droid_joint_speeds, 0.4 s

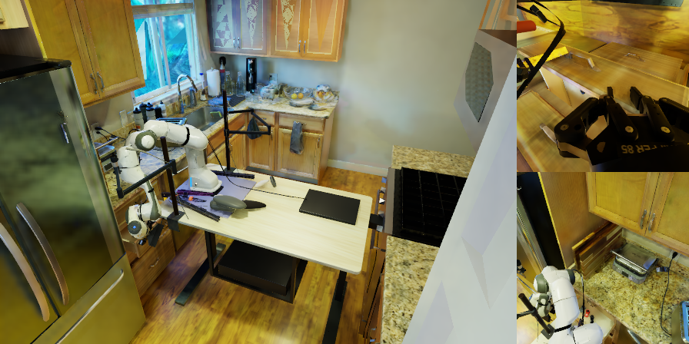R joints 58 64 19 -107 -59 118 117, 162 366 -219, 36 -55 -75, -1 80 -60, 30. Camera -1023 1468 1090, 32 -80 -50, -93 -38 0

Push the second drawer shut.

[-0.05, -0.10, -0.17, -0.15, -0.35, 0.27, 0.06, 0.64]
